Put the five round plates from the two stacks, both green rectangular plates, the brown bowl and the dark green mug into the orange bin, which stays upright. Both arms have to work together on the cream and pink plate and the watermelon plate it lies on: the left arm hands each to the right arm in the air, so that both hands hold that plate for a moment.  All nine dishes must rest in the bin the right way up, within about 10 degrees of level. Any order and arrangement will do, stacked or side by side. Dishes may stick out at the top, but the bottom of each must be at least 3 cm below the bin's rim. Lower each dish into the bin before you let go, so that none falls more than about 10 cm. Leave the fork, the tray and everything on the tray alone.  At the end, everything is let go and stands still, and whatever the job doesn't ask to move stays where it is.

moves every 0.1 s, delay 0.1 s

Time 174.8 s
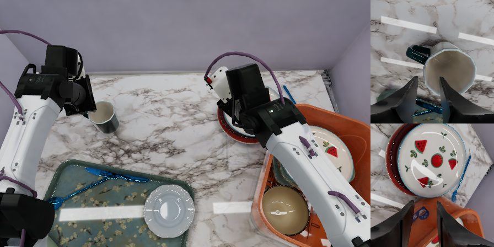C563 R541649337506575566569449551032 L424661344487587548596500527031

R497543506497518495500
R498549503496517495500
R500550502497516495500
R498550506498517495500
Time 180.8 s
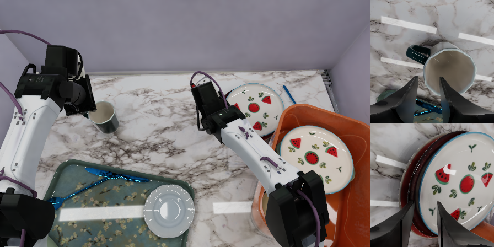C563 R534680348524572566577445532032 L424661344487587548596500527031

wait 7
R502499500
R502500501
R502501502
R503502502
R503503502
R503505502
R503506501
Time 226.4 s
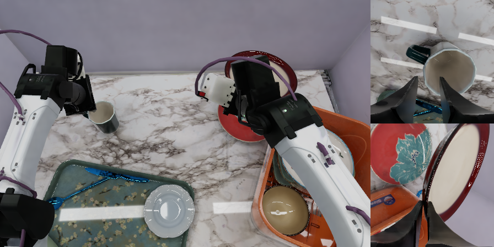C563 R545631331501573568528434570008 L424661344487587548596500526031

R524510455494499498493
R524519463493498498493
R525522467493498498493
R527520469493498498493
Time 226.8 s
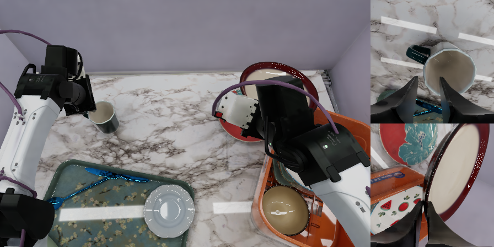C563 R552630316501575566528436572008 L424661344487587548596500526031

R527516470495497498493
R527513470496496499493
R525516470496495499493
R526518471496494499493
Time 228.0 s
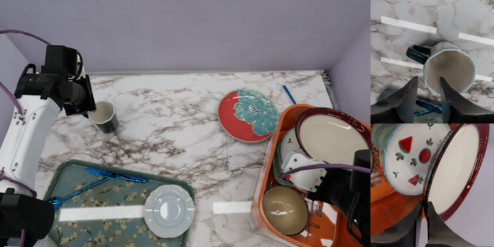C563 R583637286505575566531436570008 L424661344487587548596500526031

R500531508499494502493
R497523510499494502493
R496520509499495501493
R494518509498495501493
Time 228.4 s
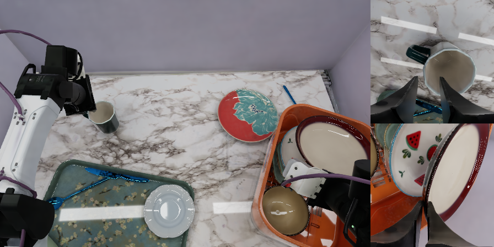C563 R585643285505575565531437571008 L424661344487587548596500526031

R494520508497495501493
R494522506496495501493
R495524505496495501493
R495524505496496501493
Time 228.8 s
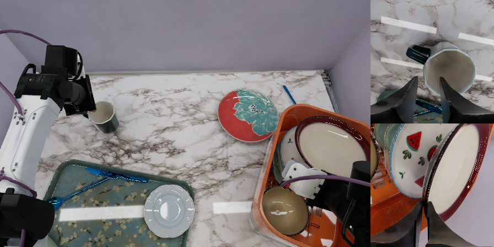C563 R585645285505575565531437571008 L424661344487587548596500526031

R495522505496496501493
R495518506496496502493
R495516507497496502493
R495515507497496502493
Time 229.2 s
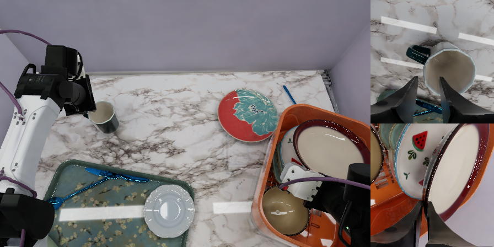C563 R585647285505576565531437571008 L424661344487587548596500526031

R495515507497496502493
R494515507497496502493
R494515507497496502493
R495514506497496501493
R496512505497497501493
R498508503498498500493
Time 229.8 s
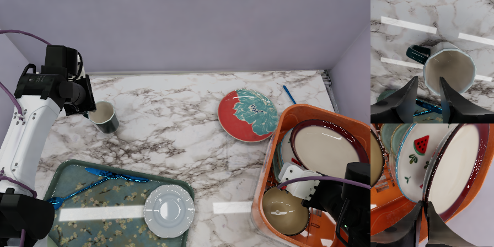C563 R584650286502577564530439573008 L424661344487587548596500526031

R499503501
hold
hold
hold
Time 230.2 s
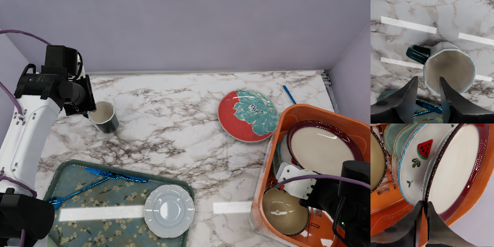C563 R583650287501578563529439574008 L424661344487587548596500526031

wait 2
R502504504502501500493
R503509509504502500493
R503515508504502500493
R503518506502502500493
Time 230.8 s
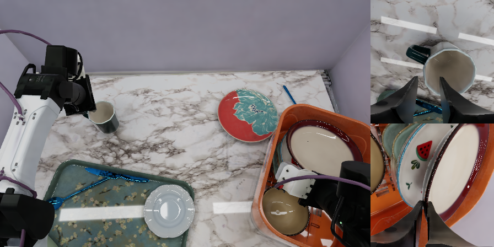C563 R583653288502577564529438573008 L424661344487587548596500526031

R502516502501502500508
R501513500
R500512498
R499514496
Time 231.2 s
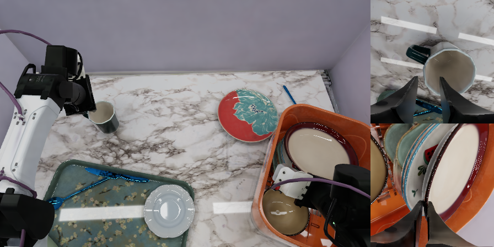C563 R584657288502576565530437572008 L424661344487587548596500526031

R499513494498502500500
R499512494497502501500
R500511493495502501515
R500512492495502501515
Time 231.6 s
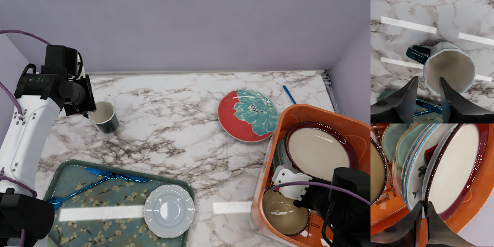C563 R584658288503574567530435570011 L424661344487587548596500526031

R499510489494502501512
R498509483492502501500
R497507480492502501500
R497505477491502501500
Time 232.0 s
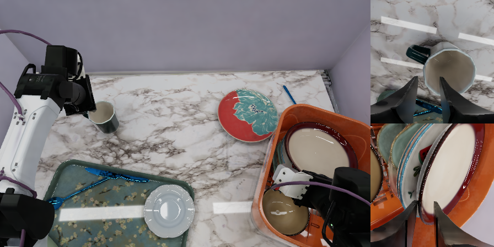C563 R584656289504573569529433569023 L424661344487587548596500526031

R496501472490502502500
R496499467488503502500
R488487476489505502500
R480477487490506502500
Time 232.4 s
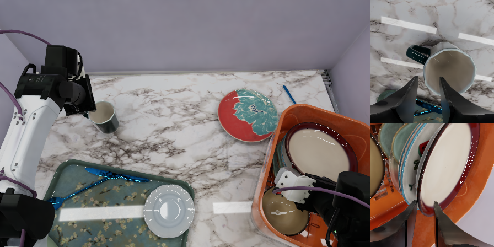C563 R584650286506570571529431566023 L424661344487587548596500526031

R468478499488506502500
R465487505484506502500
R468502506483507500509
R473512505483508498509
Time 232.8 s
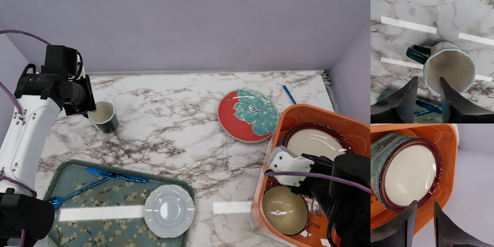C563 R571632297503564576530427561025 L424661344487587548596500526031

R477517501485508497507
R485516496487507497500
R484521500488506497500
R482528504489506496500
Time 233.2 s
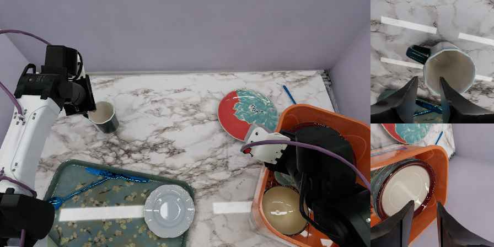C563 R563630303506564577532426559032 L424661344487587548596500526031

R474530511490505496500
R477529508491504497500
R479533509493505497500
R481536509495505497500
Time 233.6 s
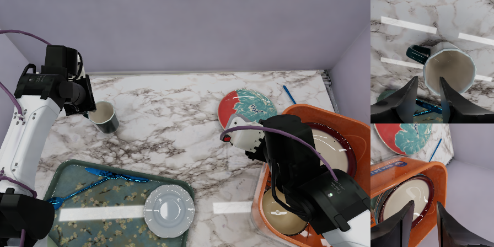C563 R555633311508563577531425558032 L424661344487587548596500526031

R478541513496505497500
R477550514496505497500
R480555512496505496500
R482559509496505496500
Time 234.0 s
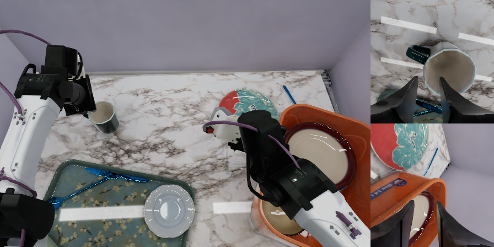C563 R547639319510557581532421552032 L424661344487587548596500526031

R485565506495505496500
R487568504495505496500
R488569503495505495500
R494556497494504496500
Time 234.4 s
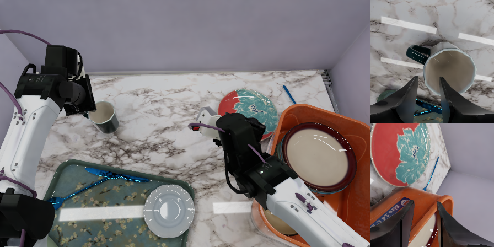C563 R541651325513553584532418547032 L424661344487587548596500526031

R495556496493503496500
R496559495492503496500
R496565495492503495500
R497572492489502493500
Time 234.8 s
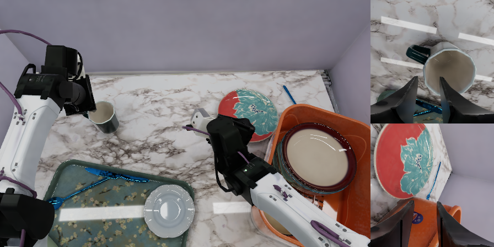C563 R538659330515549586533415542032 L424661344487587548596500526031

R500568488488502493500
R501557488488501493500
R503544486489501494500
R505543485488501494500
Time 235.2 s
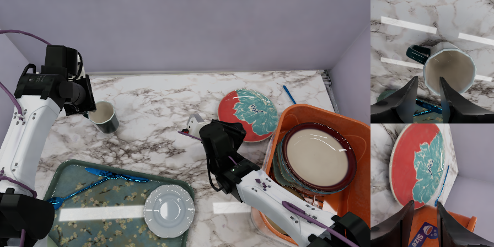C563 R537669332516549586532415542032 L424661344487587548596500526031

R506543484487501493500
R507546483486501493500
R508547482485500492500
R509545483485500492500
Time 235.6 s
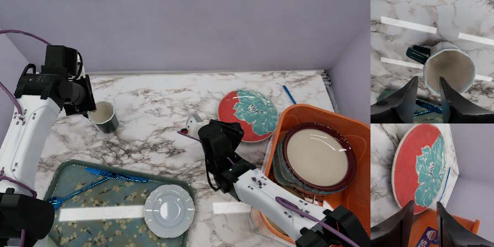C563 R536672333516548586532415541032 L424661344487587548596500526031

R511543483485500492500
R512544483485501492500
R512544483484501492500
R511542482485501493500
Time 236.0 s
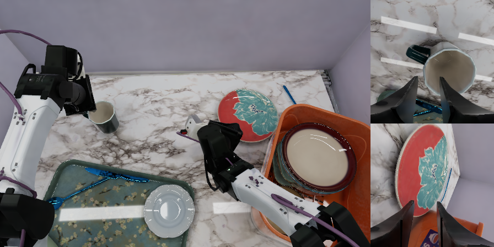C563 R536674334516548586532415542032 L424661344487587548596500526031

R511539482485501493500
R511536482486501494500
R511535482486501493500
R511535482485501493500
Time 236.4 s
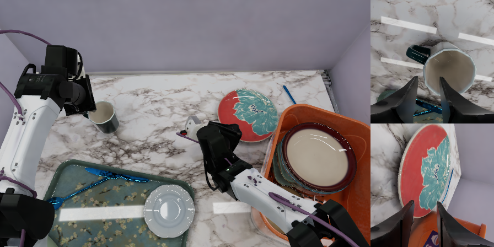C563 R536674334516548586531415542032 L424661344487587548596500526031

R511536481485501493500
R511534482485500493500
R511529482487500494500
R509521485489500496500
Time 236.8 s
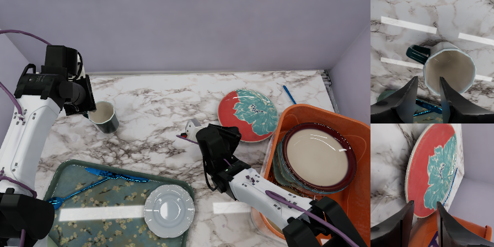C563 R537680332518553583528416547032 L424661344487587548596500526031

R506514489492500497500
R503508493494500498500
R501505495496500499500
R500503497
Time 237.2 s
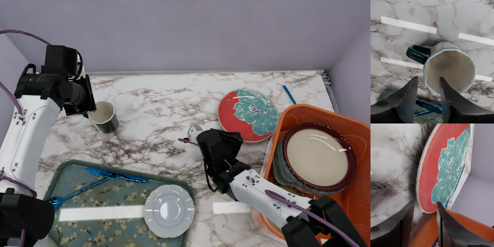C563 R539683329520557579527419552032 L424661344487587548596500526031

hold
R499498501
R498497502
R498497502
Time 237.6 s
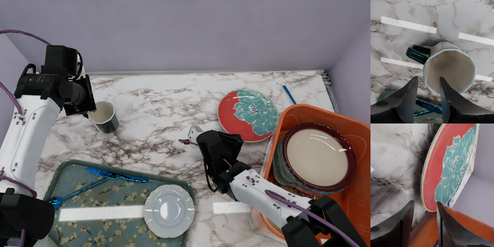C563 R539684329520558579526419553032 L424661344487587548596500526031

R498497502
R498497502
R498497502
R499497502
R499497502
R499497502
R499497502
R498497502
R500499503
R501501505502499501500
R503504504
R505506504501500500500
R506507502
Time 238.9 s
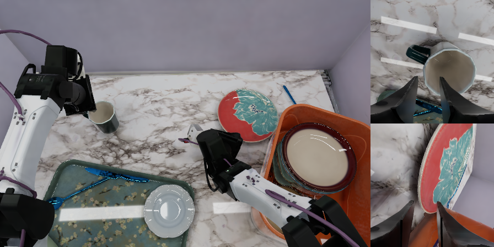C563 R539683330519557580528419551032 L424661344487587548596500526031

R506508500
R504507499
R504505499
R504505499
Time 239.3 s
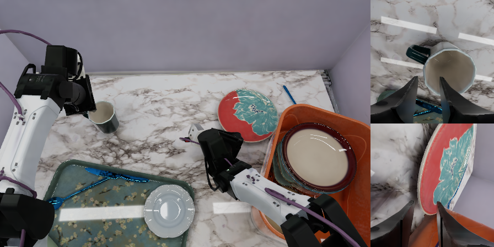C563 R540684330520557580528419551032 L424661344487587548596500526031

R504505499
R504505498
R503505498
R502505497
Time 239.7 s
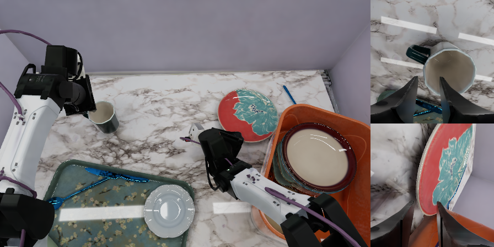C563 R540684331520557580528418551032 L424661344487587548596500526031

R501504497
R501502498
hold
hold
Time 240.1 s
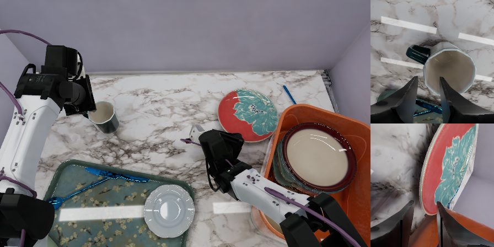C563 R541685330520557579527419552032 L424661344487587548596500526031

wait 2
R502499500
R502500501
R503502503
R503502505
R503503506
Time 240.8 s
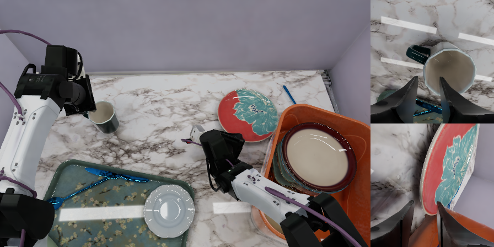C563 R541685330520558579527419552032 L424661344487587548596500526031

R502504506
R501503507
R501501508
R501500510
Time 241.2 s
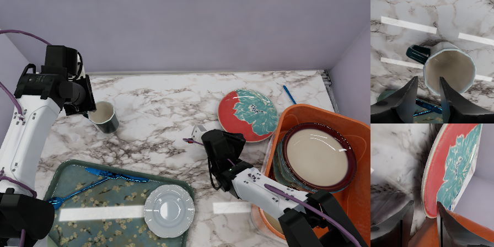C563 R543688331521558579526419553032 L424661344487587548596500526031

R501498511
R501497512
R500496513
R499495514503499501500
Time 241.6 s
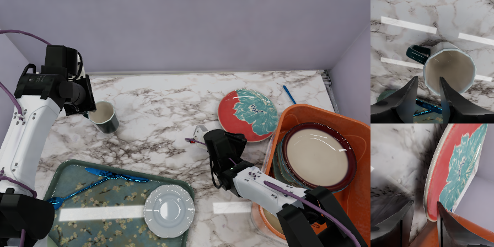C563 R544690332521559578526420554032 L424661344487587548596500526031

R497493513503499502500
R496492511503500502500
R496492509
R496492509
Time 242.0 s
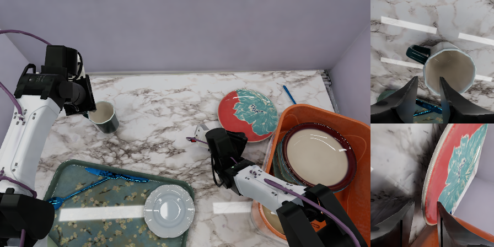C563 R545690333521559578526420554032 L424661344487587548596500526031

R496493508
R496493507
R497494506
R498496503
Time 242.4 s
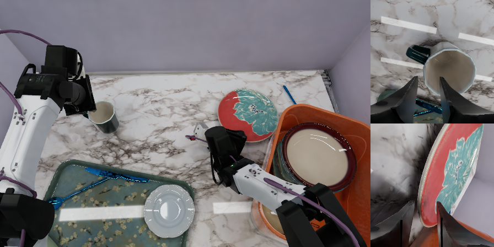C563 R544689335520558579527419552032 L424661344487587548596500526031

hold
hold
hold
hold
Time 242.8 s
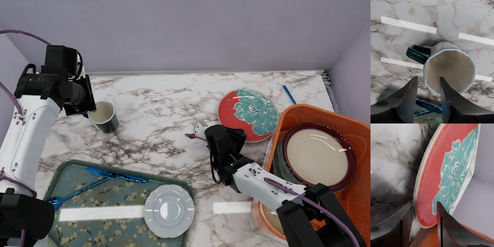C563 R544688335520557580527419552032 L424661344487587548596500526031

hold
R500501499499499500500 L499504503
R499500500499498500500 L498507505502500500500
R499500500500497500500 L498511505
R499499500500497499500 L499515504
R500498499500496499500 L500512503
R500498499500496499500 L500506504503500500500
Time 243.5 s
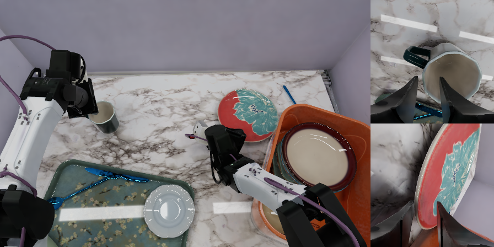C563 R543688335518558579527419553032 L424667344487588546596501526031

R500497498500496499500 L500502504503500500500
R501497498500496499500 L500500503503500500500
R501496497501497499500 L500499502
R502496497 L500501500
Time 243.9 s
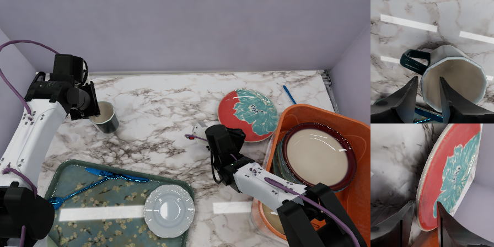C563 R543689336516559579526420554032 L424670345487588546596501526031

R502496497502499499494 L500498500
R502497497502499499494 L500493501
R501499496502499499484 L499490502503500500494
R501500495501499499488 L498489501503500500494
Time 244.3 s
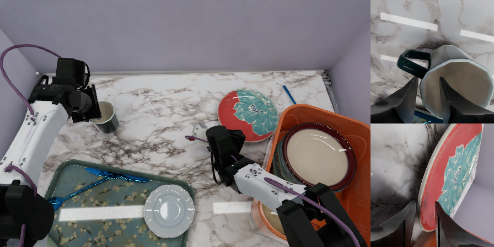C563 R543690335516559579525420554023 L424672344487588545596501526030

R499499496502499499484 L497490500503500500484
R499499496501499499492 L497491500502500500488
R499499497501499499488 L497493500502500500484
R499499497501499499493 L496496500501500500492
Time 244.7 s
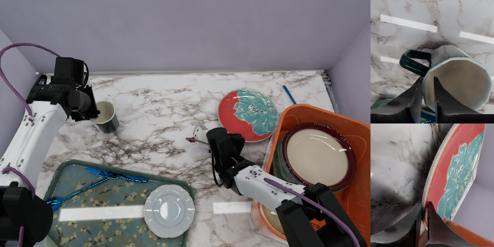C563 R543690335516558580525420554008 L424671344487588546596501526011

R500499497500499499493 L497496500501500500489
R500501495499499499493 L498496500501500500495
R500498495498499498493 L498497498501500500495
R499494495497499497493 L498497497500500500495
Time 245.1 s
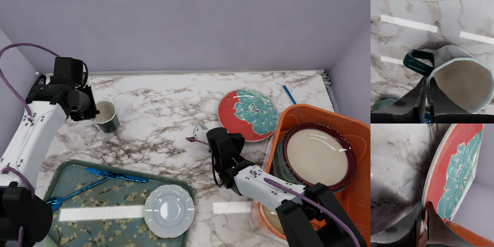C563 R543690335516558580525419553008 L424671344486588546596501527005

R497486498496499497493 L498492494499500500495
R495477502496499497493 L499486492498500500496
R493467506496499497493 L499474487
R491459509 L499461482
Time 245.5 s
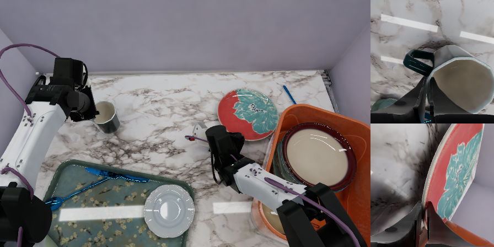C563 R543688336517560578524421556008 L423671342486588545596502527005

R490453512500499499494 L499453486
R489449513503499500494 L499445493505500499496
R491451512506500501494 L499450500507500499496
R492452512508500502494 L499462502507500499496
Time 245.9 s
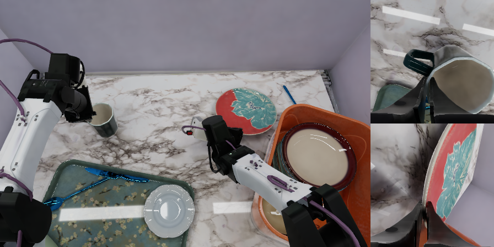C563 R541684338517565574522424562007 L423663339486590542596502527005

R493454512510501502494 L499473502506500499496
R493453512511501503494 L499479502505500499496
R493451513512501503494 L500480504506500499496
R492450514513501503494 L499479504506500499496
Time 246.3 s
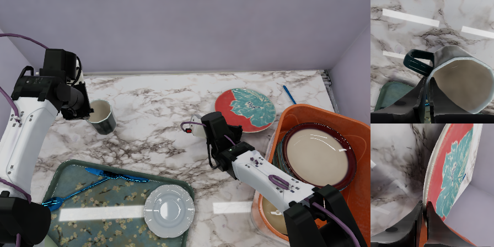C563 R541683338517566573521425563007 L423661339486589543596502527005

R492451513513501503494 L499479505506500499496
R493452513513501503494 L500479505506500499496
R494452513513502503494 L499479505506500499496
R494452513513502503494 L500479504506500499496
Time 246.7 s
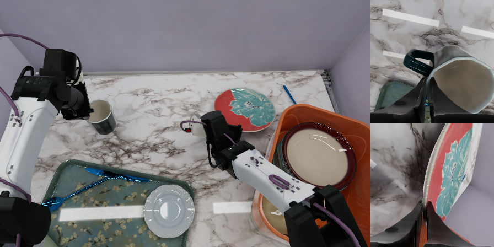C563 R540682338517567573521426563007 L423661339486589543596502527005

R494452513514502503494 L499479505506500499496
R494453513514502503494 L499480504506500499496
R495455512514502503494 L500482504505500499496
R495459511513502503494 L500487502504500500496
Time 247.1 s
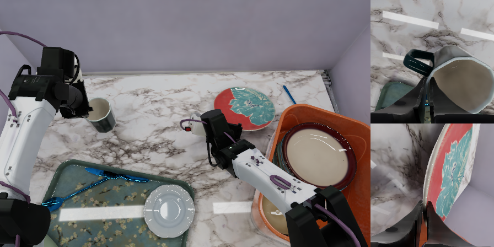C563 R539678339516565574522424562007 L423658339486588545596501527005

R498469509510502502494 L501494502
R500483506507502500494 L501502501
R503499503502502499494 L501507501
R503509499 L501507501
